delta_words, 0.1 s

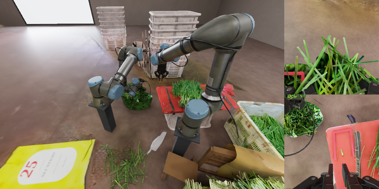R 175 602 924, 1 100 -1, 100 -1 -8, 20. L -5 938 1194, 24 80 55, 91 0 -41, 71. Camera 745, 0 65 76, 100 0 0

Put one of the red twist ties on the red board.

R right 0 close 1 L left 1 up 1 near 1 tipaway 1 open 13
